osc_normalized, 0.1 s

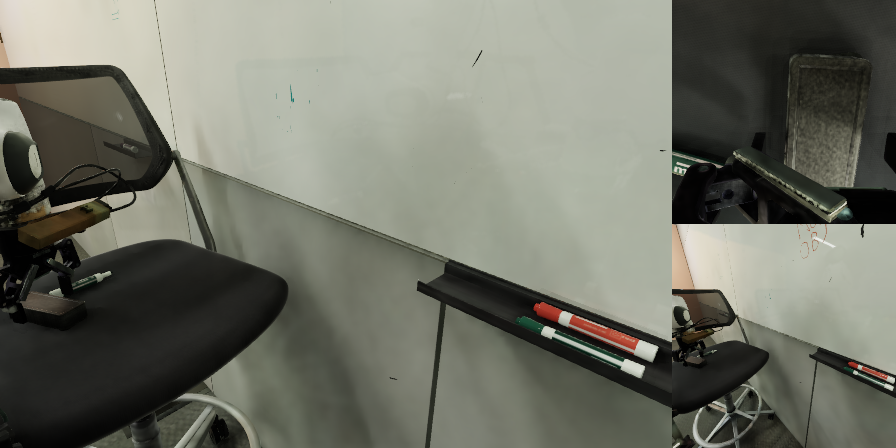R 362 390 -101, -1 -1 -100, -93 -37 1, 84. Camera 169 -377 305, 75 55 -38, 59 -81 0

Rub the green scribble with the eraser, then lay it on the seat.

[0.000, 0.000, 0.000, 0.000, 0.000, 0.000, -1.00]
